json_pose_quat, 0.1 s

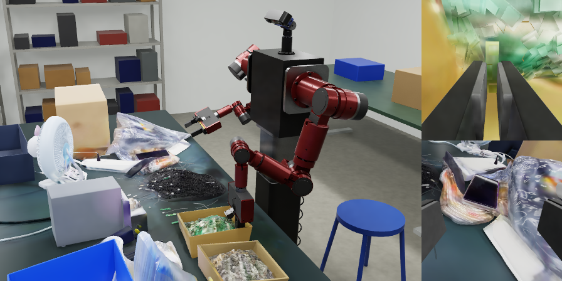R 286 -440 136, 92 -2 -39, 10 -95 29, 78. L 373 406 50, 0 0 -100, -9 -100 0, 8. Camera 945 1676 884, -32 -88 -34, -94 34 0
{"right": {"position": [0.286, -0.440, 0.136], "rotation": [0.092, 0.823, 0.122, 0.547], "gripper": 0.078}, "left": {"position": [0.373, 0.406, 0.050], "rotation": [0.001, 0.999, -0.045, 0.000], "gripper": 0.008}}

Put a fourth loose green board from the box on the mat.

{"left": {"position": [0.374, 0.405, 0.054], "rotation": [0.001, 0.999, -0.045, 0.001], "gripper": 0.004}}
